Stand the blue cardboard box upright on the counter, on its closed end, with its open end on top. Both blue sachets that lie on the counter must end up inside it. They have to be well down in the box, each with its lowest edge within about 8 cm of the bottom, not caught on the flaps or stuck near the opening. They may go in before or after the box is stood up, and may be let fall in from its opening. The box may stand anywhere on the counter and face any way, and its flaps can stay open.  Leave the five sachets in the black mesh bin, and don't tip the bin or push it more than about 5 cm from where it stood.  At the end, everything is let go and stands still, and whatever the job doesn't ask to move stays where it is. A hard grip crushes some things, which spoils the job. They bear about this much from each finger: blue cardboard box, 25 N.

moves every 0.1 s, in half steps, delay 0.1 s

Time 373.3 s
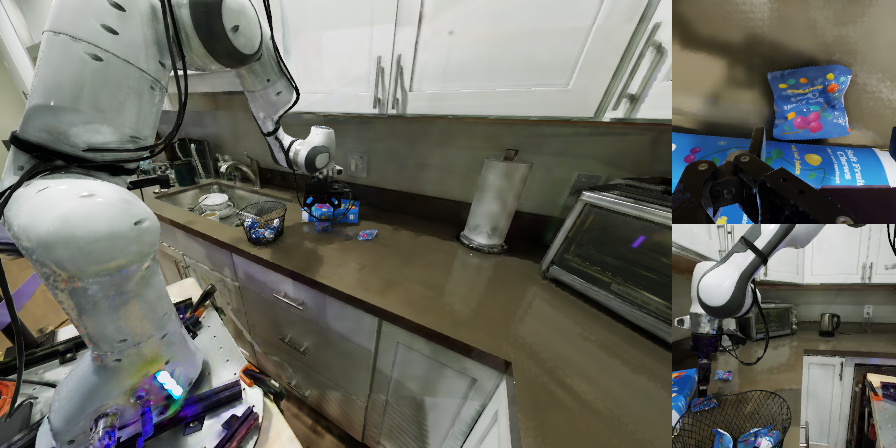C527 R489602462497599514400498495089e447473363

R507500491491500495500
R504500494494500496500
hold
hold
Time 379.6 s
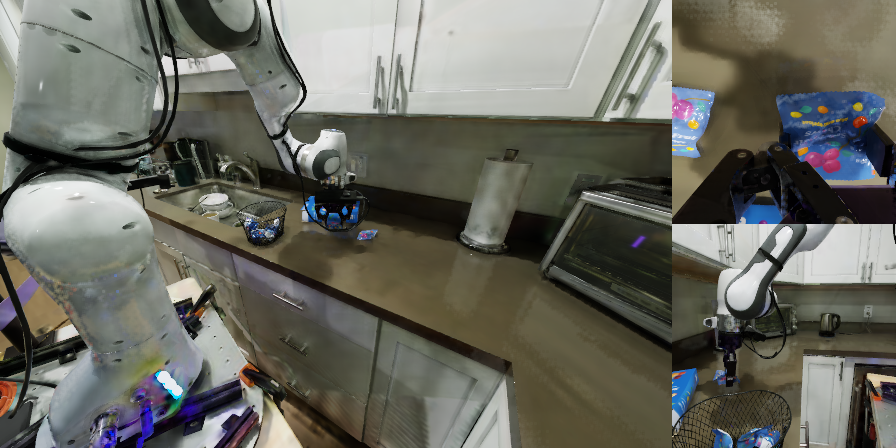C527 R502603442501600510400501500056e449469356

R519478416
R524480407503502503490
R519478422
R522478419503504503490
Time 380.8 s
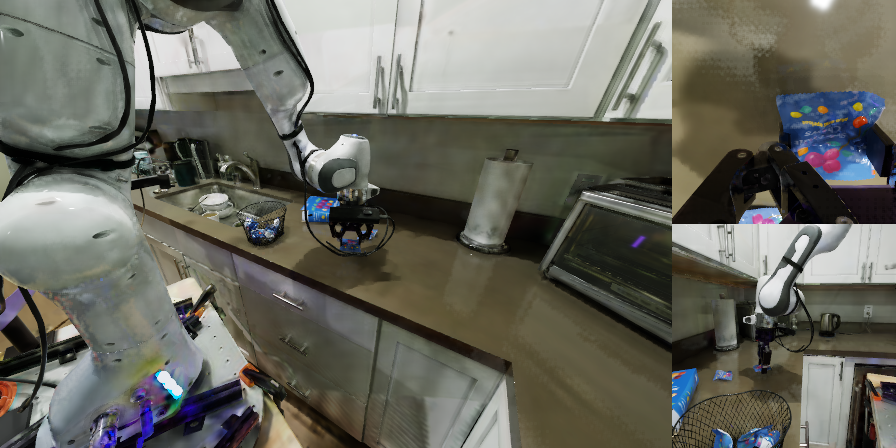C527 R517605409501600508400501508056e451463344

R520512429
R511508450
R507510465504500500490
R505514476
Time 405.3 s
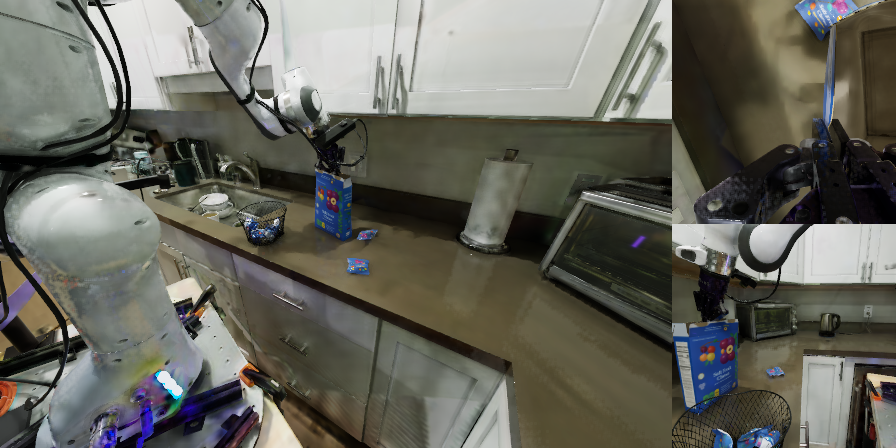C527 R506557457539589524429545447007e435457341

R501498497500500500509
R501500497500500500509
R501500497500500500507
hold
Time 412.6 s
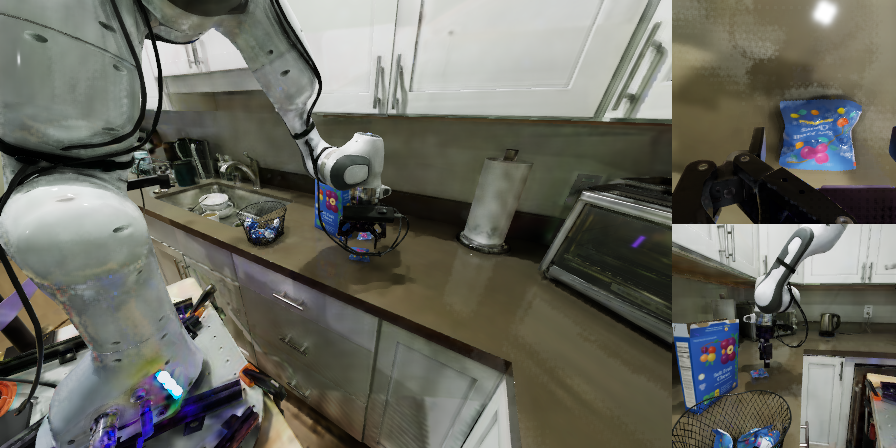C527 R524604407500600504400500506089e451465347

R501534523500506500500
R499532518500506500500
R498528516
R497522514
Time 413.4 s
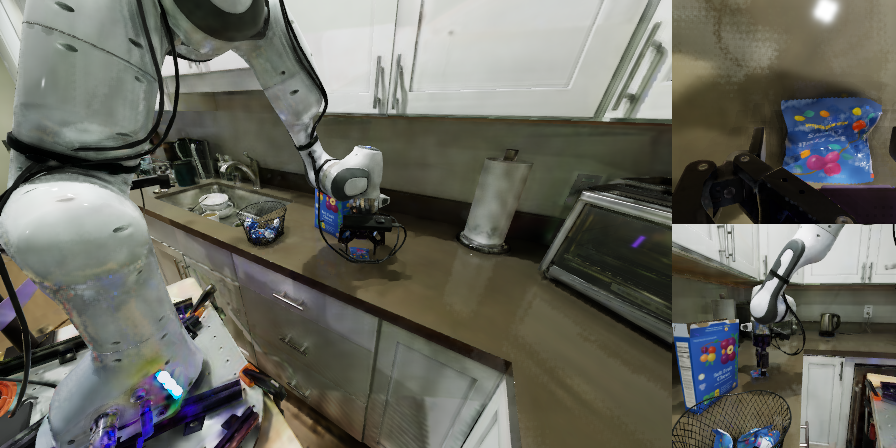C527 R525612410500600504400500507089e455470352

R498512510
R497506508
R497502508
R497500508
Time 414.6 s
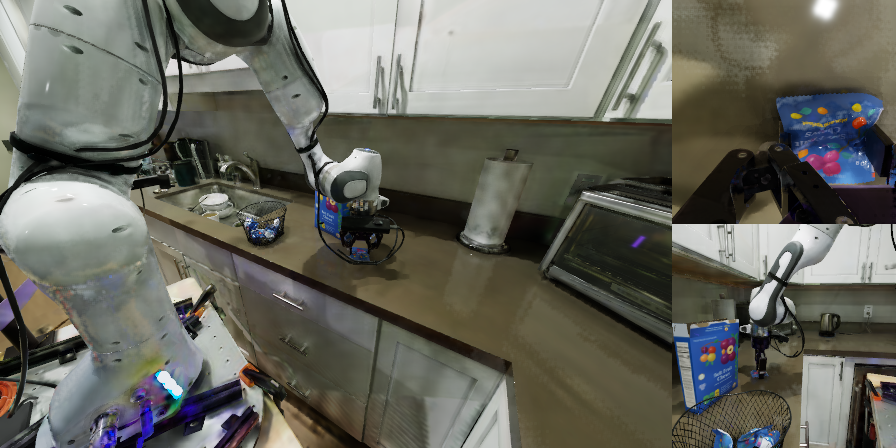C527 R524614411500600504400500509055e456471353

R501502497499500498485
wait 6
R498502496
R498500496
R498500496
R498500496
R497502497
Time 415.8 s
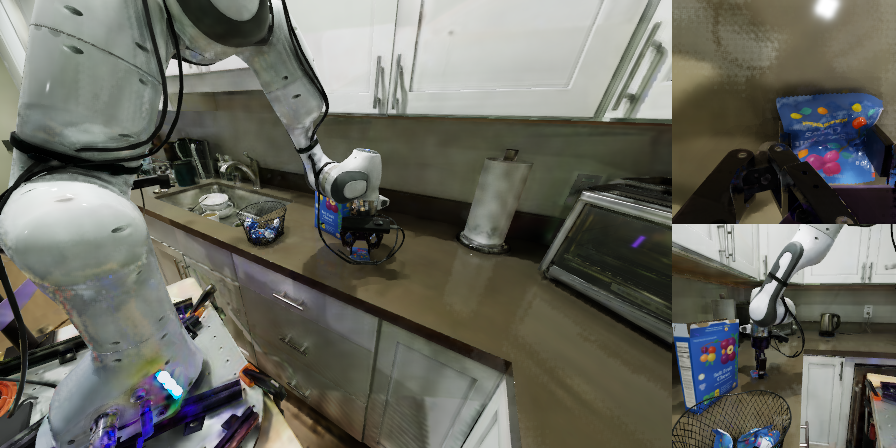C527 R525614411501600504400500510055e456471353

R497502497
R497502497
R497502497
R497502497
R497502497
R497502497
R495476493
R493452490
R487422486501508497490
R481396482503514497490
R467384479506524493490
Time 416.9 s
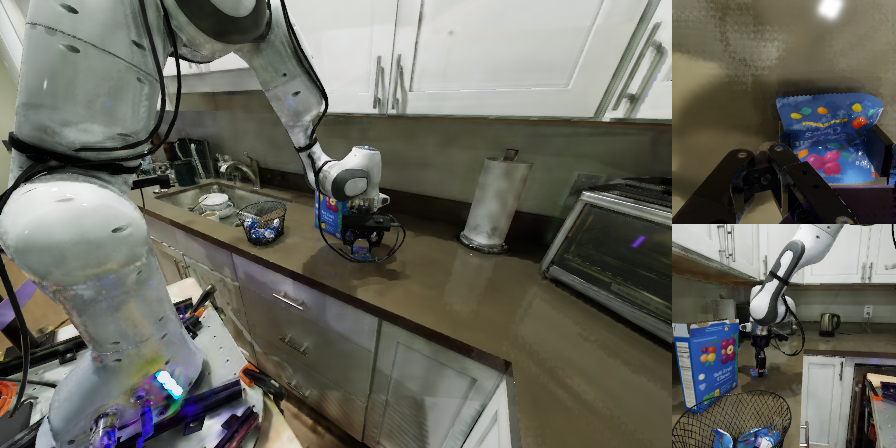C527 R526611411503600504401502511055e454469352

R452384475507532491490
R443392472510540487490
R438402472513546486490
R438410472514548483490
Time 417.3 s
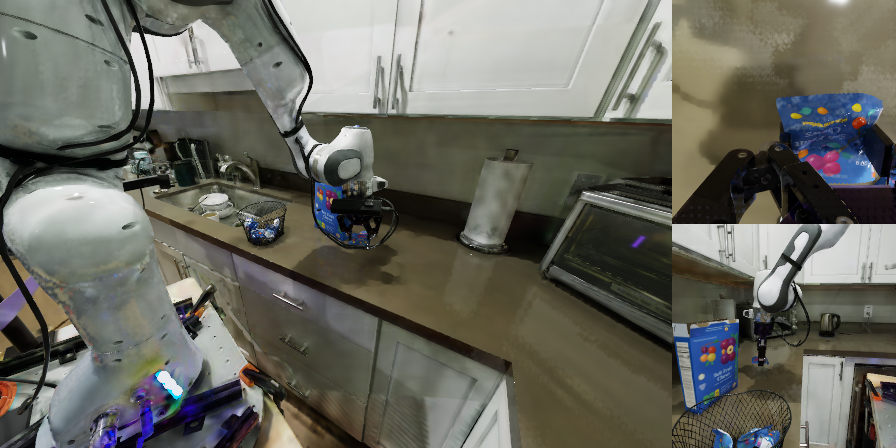C527 R523598410511599506404509527055e446462344

R440414471514550483490
R443412472516548482490
R444410476518546481490
R444402487524540479490
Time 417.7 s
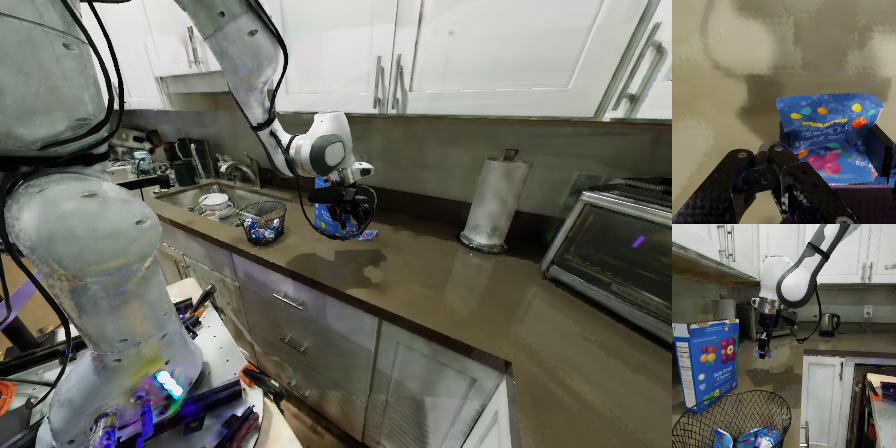C527 R517588408523597508415516550055e438456334

R444396496527534476490
R444388511533524471490
R441382521535516465490
R445378524536512463490
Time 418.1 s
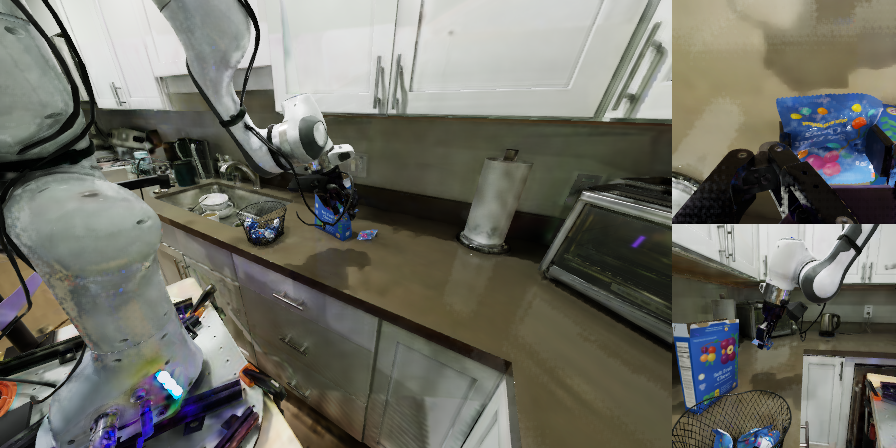C527 R511575411538591516426520565055e430453323

R451376523536512461490
R457374522535512459490
R462372523536512456490
R465372526536512456490
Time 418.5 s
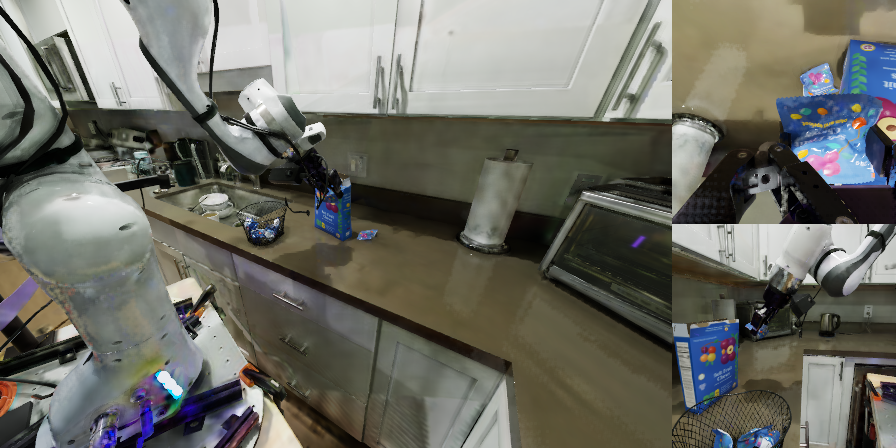C527 R502560418555578530433520571055e420452314

R469372524535512455490
R476382534536512456490
R479390548537512460490
R488414564538508466490
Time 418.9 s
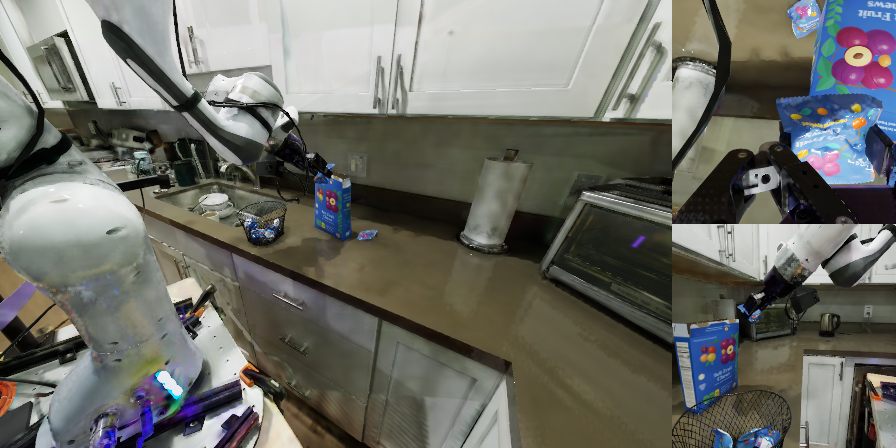C527 R494546425568560541438518576055e411452309

R495432580537506474490
R501448584534504479490
R507462597532500484490
R511474606529498487490
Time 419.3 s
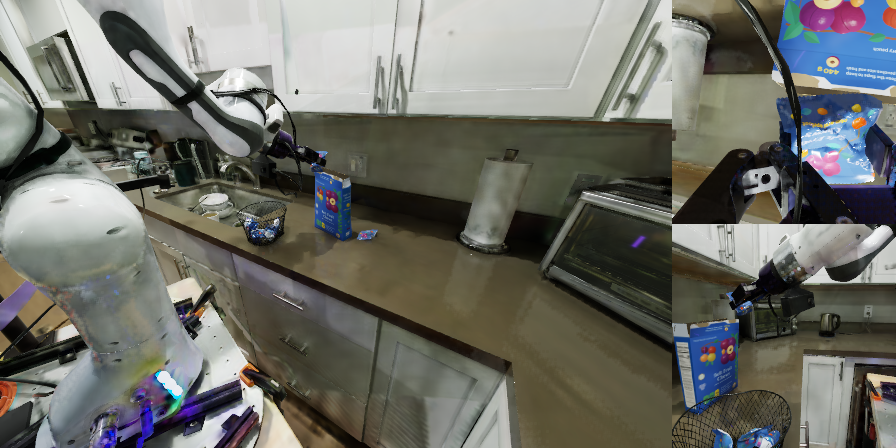C527 R490539434574545550440511579055e410452311

R512480606528498490490
R522484597523500492490
R526484587517500493490
R529482573514500492490
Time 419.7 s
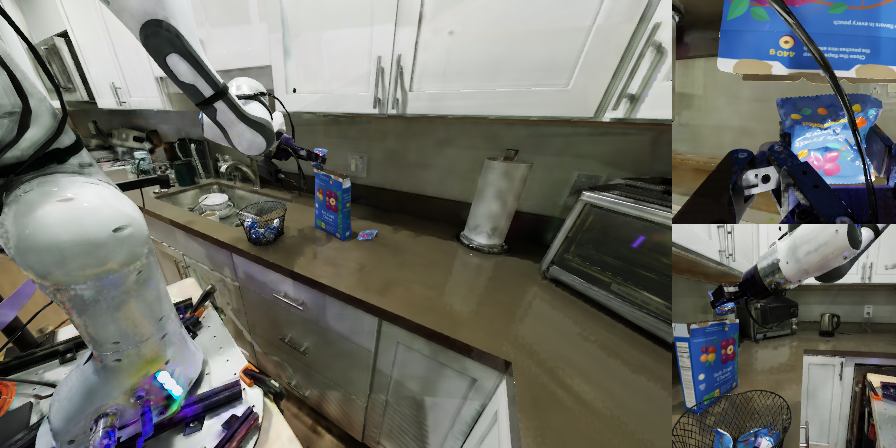C527 R490539446574537556439503579055e416452319

R530478561512500493490
R525476548509502492490
R525476539508502492490
R525474533505502491490
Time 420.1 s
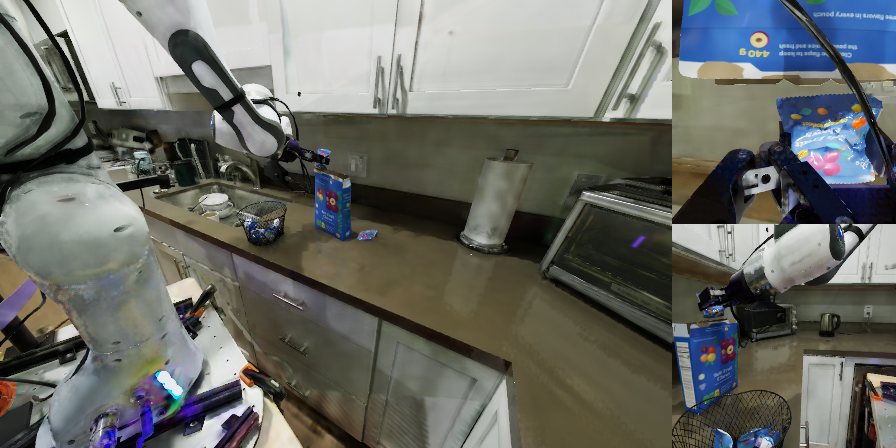C527 R493541453574534558438499579055e421452325

R525474528505502491490
R527474528503502492490
R529474527503504492490
R530472524503504492490
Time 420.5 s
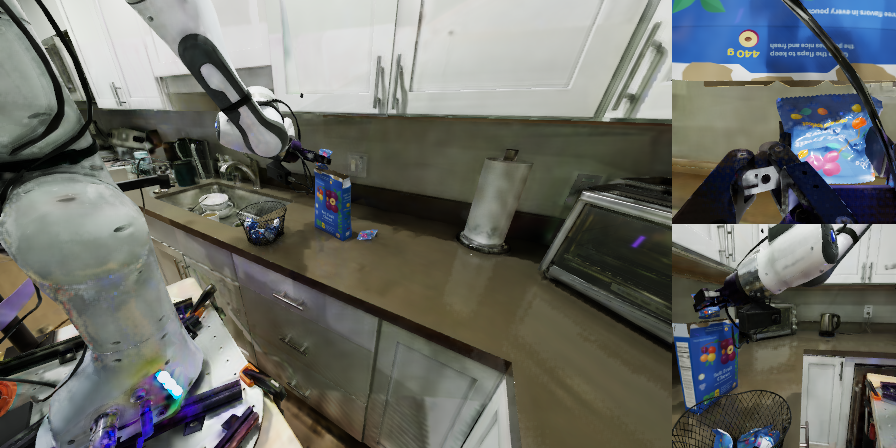C527 R494541455574534559438499578055e423453328

R528472521503504492490
R526472515503502492490
R524472511503502492490
R523470508503504492490
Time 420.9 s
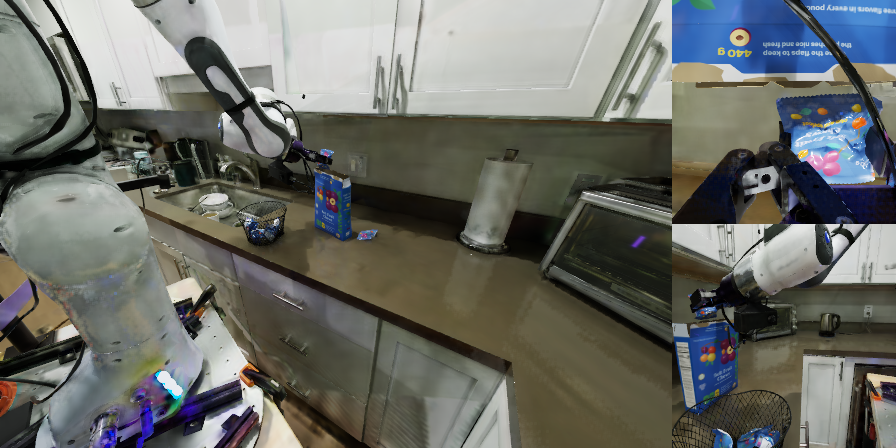C527 R495542457573534559438499578055e424453329

R521470508503504492490
R520470507503504492490
R518474506502502495490
R512484503
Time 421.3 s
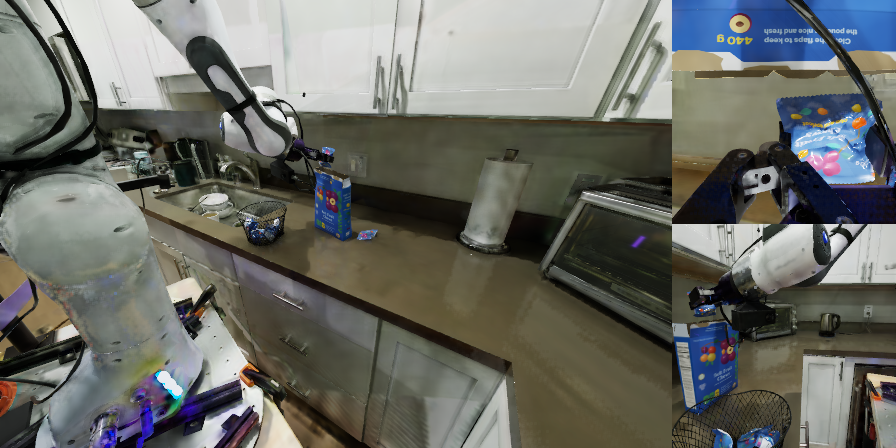C527 R497540458575532559439499579055e424453329

R507492501
hold
hold
hold
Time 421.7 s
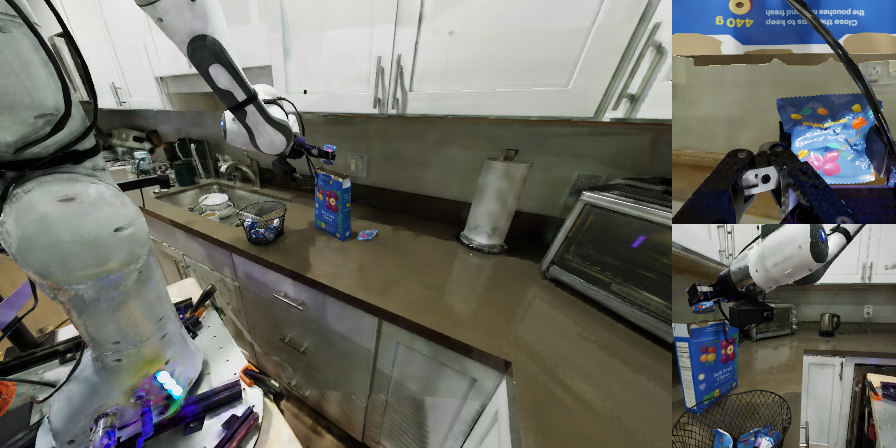C527 R498538458575531558439499579055e424453329

hold
R500512500
R500522500
R500530500
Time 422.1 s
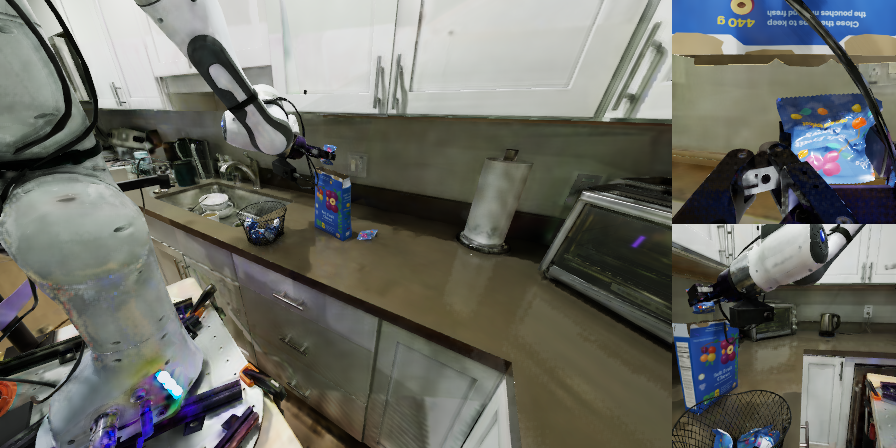C527 R498538458575531558439500579055e425453330

R498534501
R496532500
R494528501
R492524501
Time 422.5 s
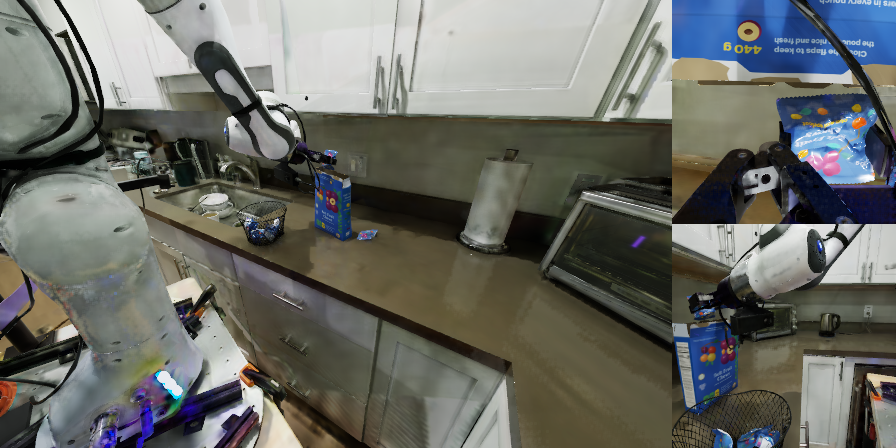C527 R499543458575531558439502579055e426454332

R489520500505502502490
R489520500505502502490
R487516501507500501490
R487512501507500501533
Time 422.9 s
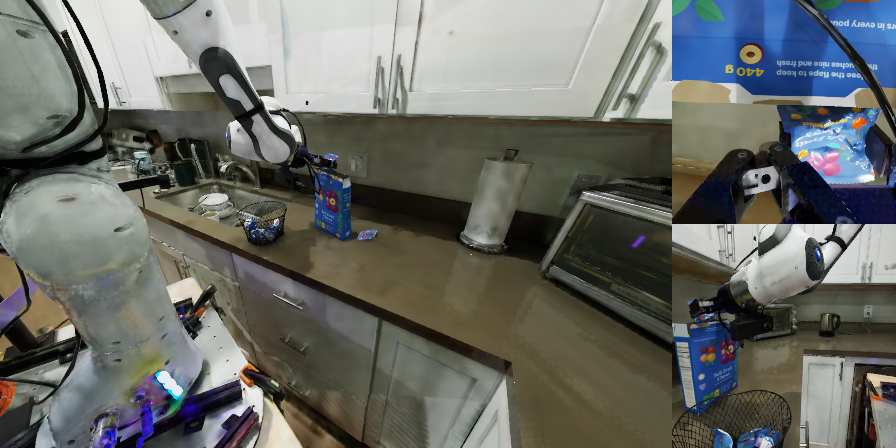C527 R499546458576532557439503579055e428454334

R487508499505500502533
R487504499505500502533
R487500499505500502525
R487500499505500502516
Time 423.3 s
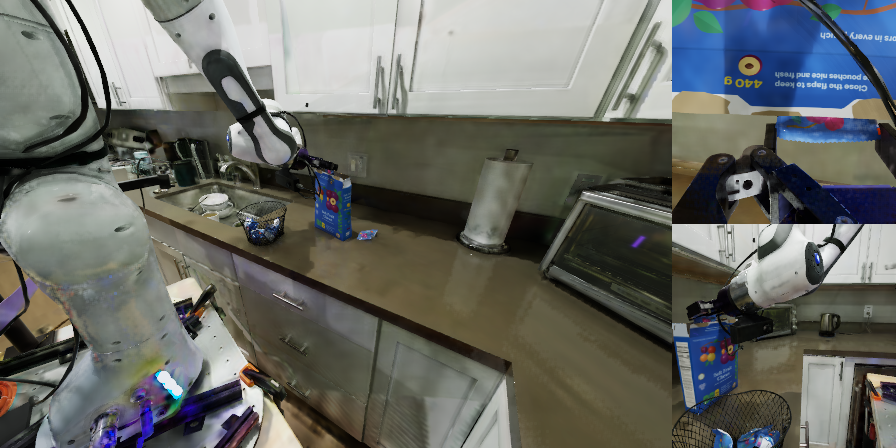C527 R499547458576531558439502579077e428454334

R487500499505500502507
R488500498
R491500495
R495502493
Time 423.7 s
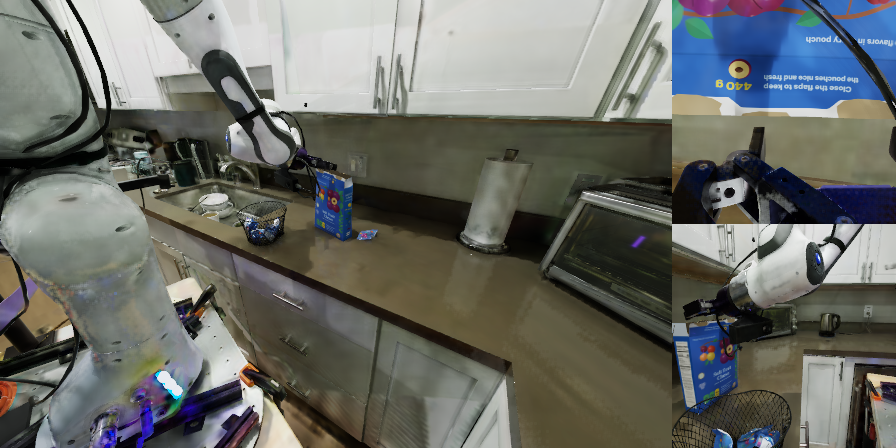C527 R498547459575531558439501579089e428454334

R497500493
R499498494
R500496496
R498494496
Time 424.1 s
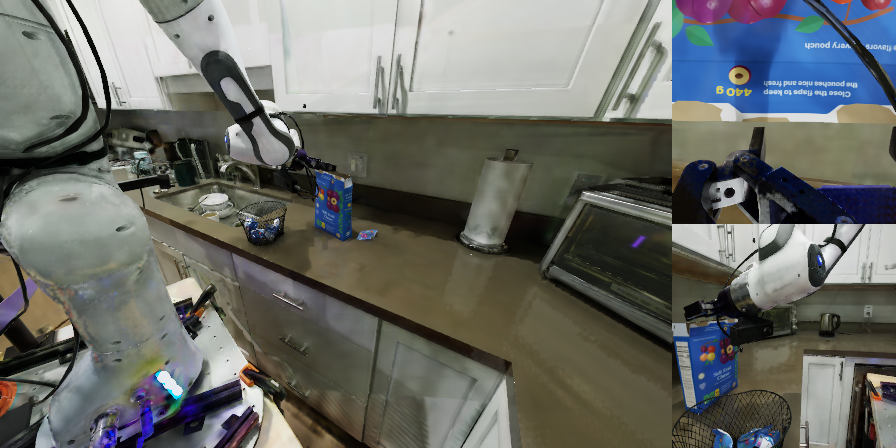C527 R498548459575531558439500579089e428454334

R499494498
R499496498
hold
hold
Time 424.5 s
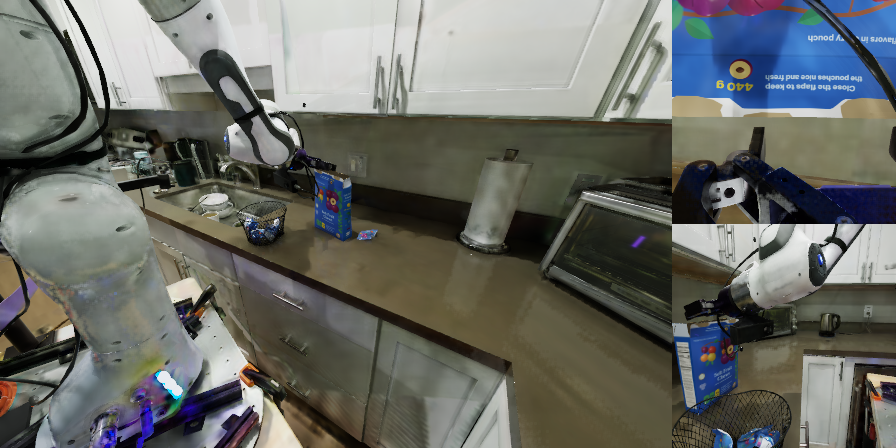C527 R498547458575531558439500579089e428454334

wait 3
R484492487
R469484474
R460476447497500503500
R457472425494502507500
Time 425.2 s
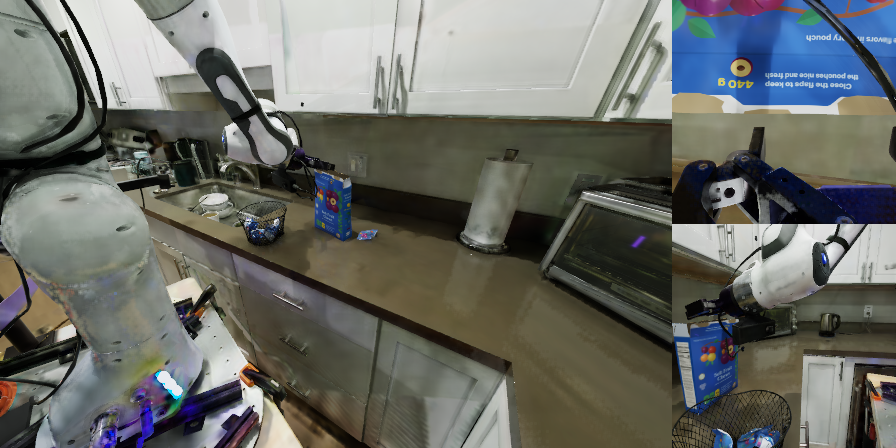C527 R496546457575530559438500579089e426454332

R472478403488502512500
R489484392482502514500
R504490398482502514500
R521498397478502516500
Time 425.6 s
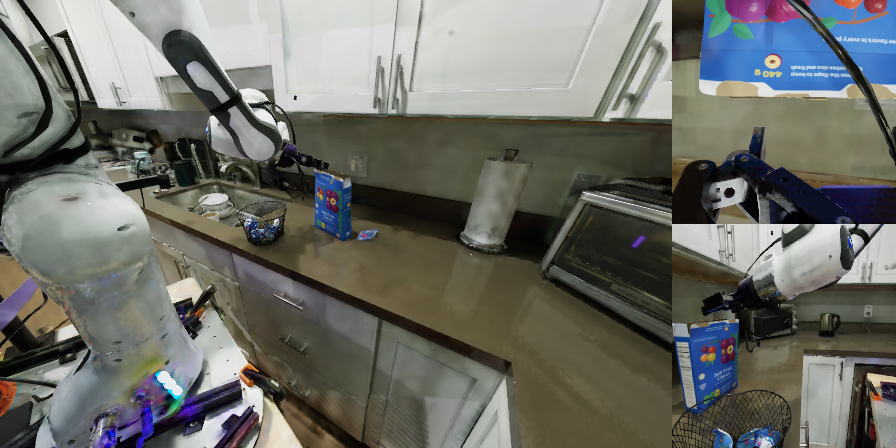C527 R492544446574535558438501578089e419452322

R529506399477502518500
R535512398476500519500
R528508423481500517500
R530512427481502517500
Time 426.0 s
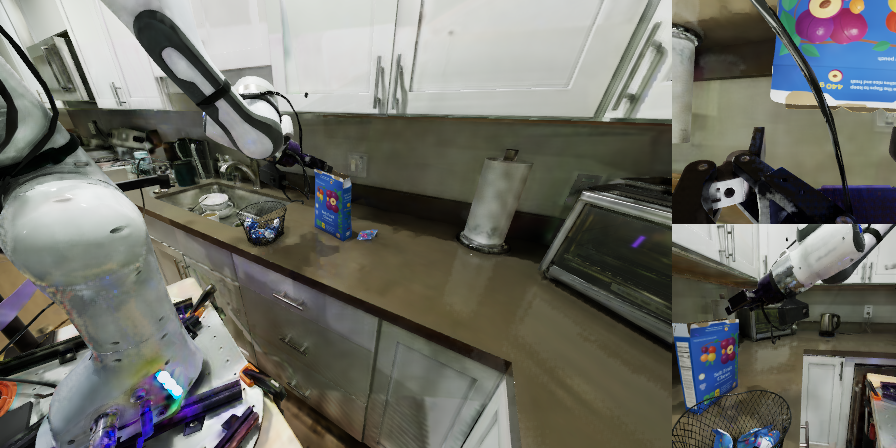C527 R496545432571546553438504579089e414452314

R532516428480502519500
R537522423479502522500
R548532425480504524500
R554542433480508524500
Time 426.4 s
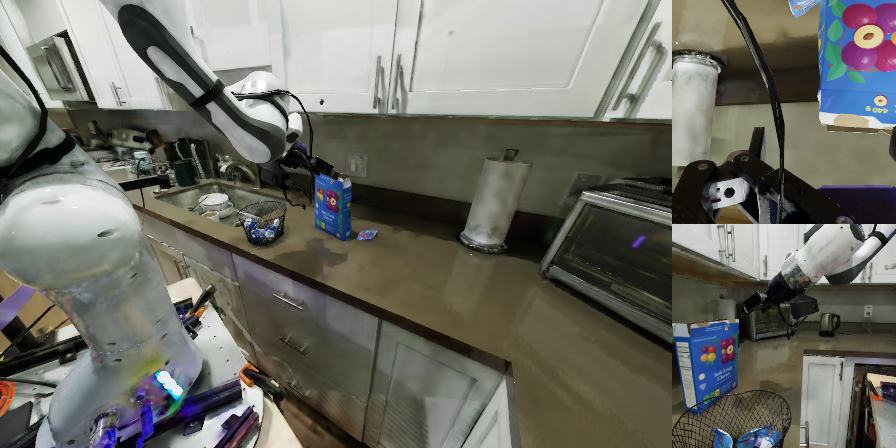C527 R501548421568556547440507579089e413452311

R553546445482508523500
R554560459484512524500
R557570471484512524500
R563580480485514526500
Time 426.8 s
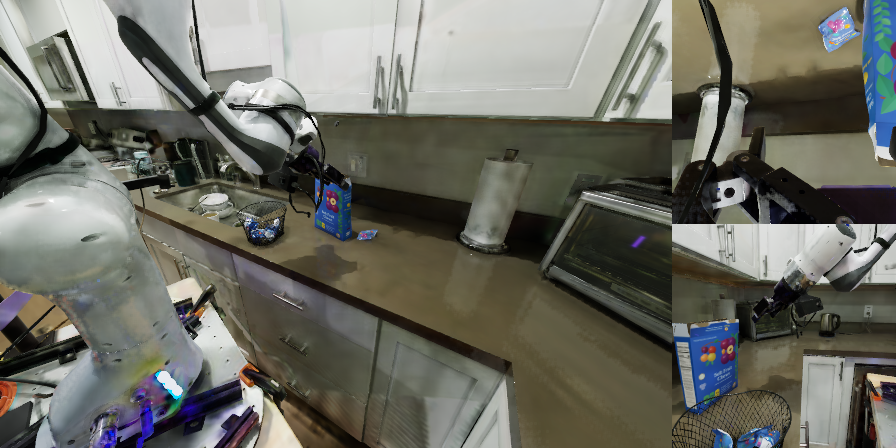C527 R508554412565566537445509583089e415452312

R553564491487510521500
R561562496489512520500
R570564496488514518500
R580570494487518521500
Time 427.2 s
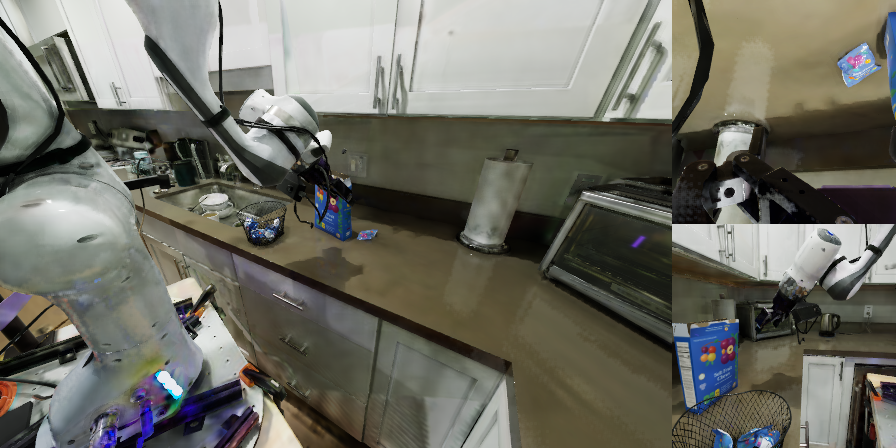C527 R513564408560575528450508586089e422452317

R571558498487514516500
R574562499488514518500
R577568498486516519500
R582574493485518522500
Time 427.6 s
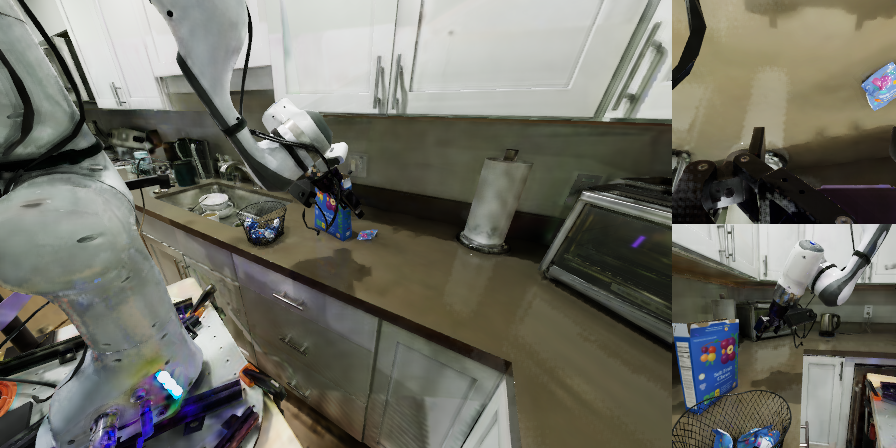C527 R519573405555581519456509589089e430453323

R585582496486520528500
R587586500485522532500
R581578511488524538500
R572570521492524543500
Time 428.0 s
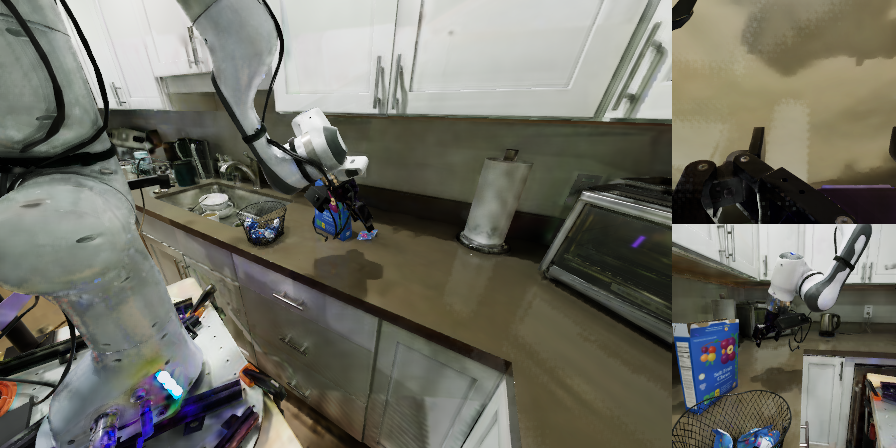C527 R528583402545589508466509594089e439455330

R560560533495524545500
R552554541498524546500
R548550542499524548500
R547550543501524548500
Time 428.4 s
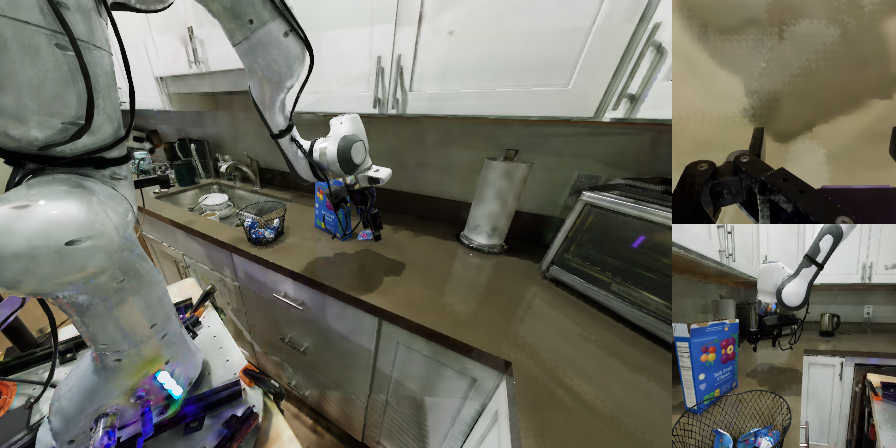C527 R533591404525597500478506597089e449460337

R547550545501524549500
R546552548502524551500
R542548558505526552500
R539544570507526551500
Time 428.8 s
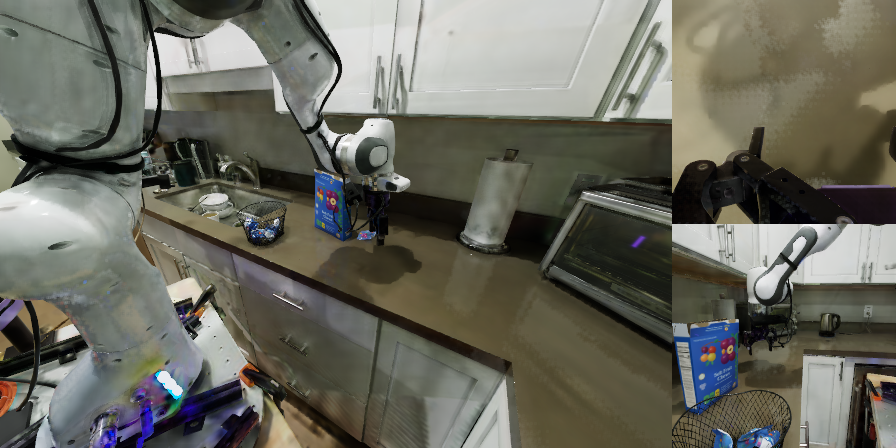C527 R537596407503600497490503599089e459467342

R533534593509528551500
R527526610511528552500
R521518621512528549500
R519514627511530547500
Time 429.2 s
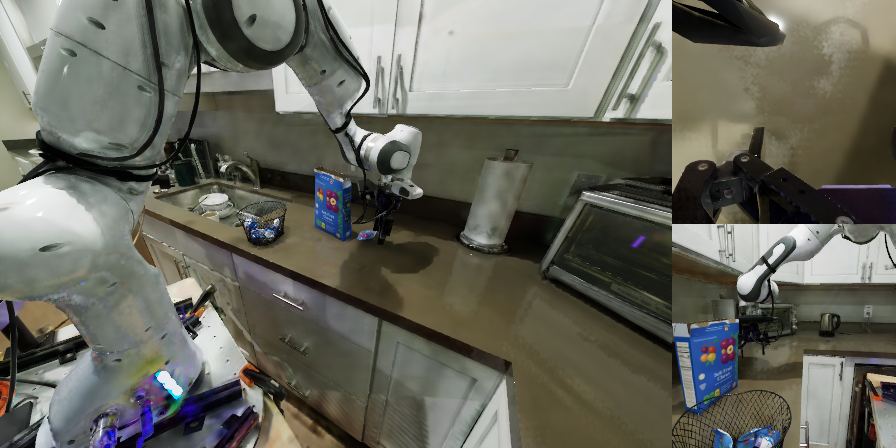C527 R538599416481598499503501600089e470477347

R518512610509526537500
R519510601508524534500
R518510588509522531500
R516508582508520529500
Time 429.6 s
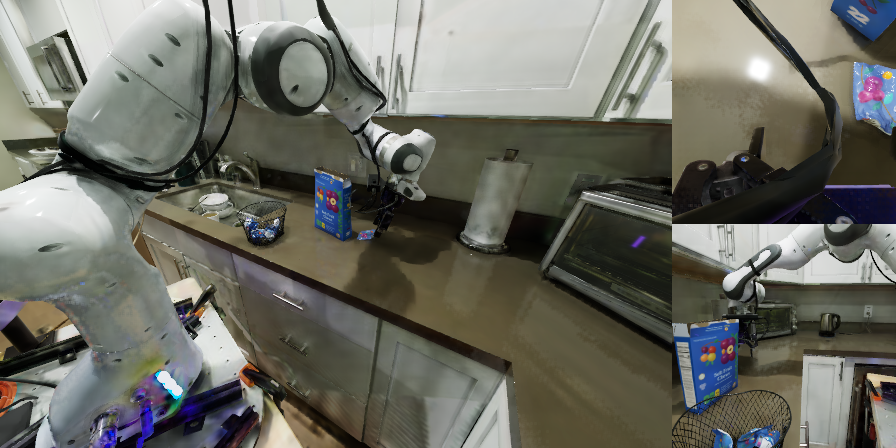C527 R538600429465594504513500599089e478490352

R514508574508518525500
R514508559506514519500
R513506551505514517500
R511504547506512515500
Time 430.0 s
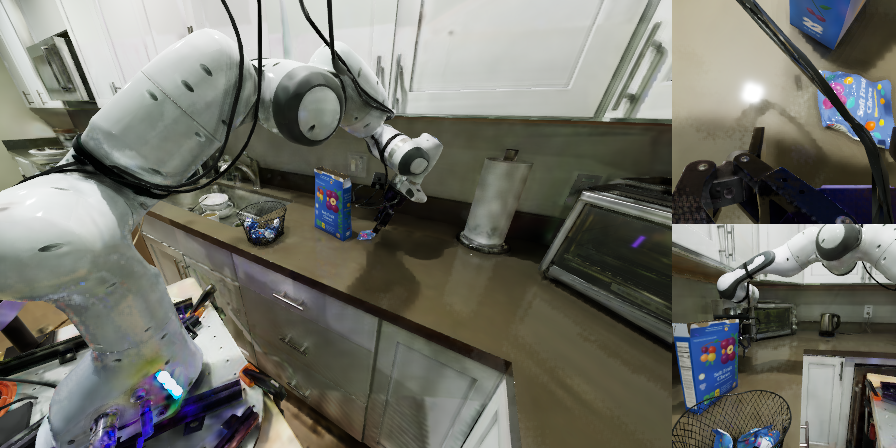C527 R539600436457590508519500598089e483499355

R509504546506512515500
R508504544506510515500
R507504543506510515500
R507504543505510513500
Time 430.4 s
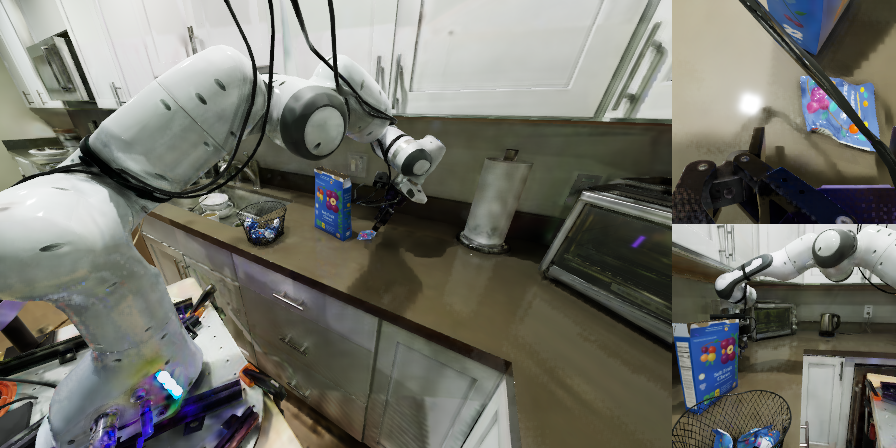C527 R539600439454588510523501597089e484504356

R508506538505510513500
R507506532505508511500
R507506525504508509500
R507504521505506507500
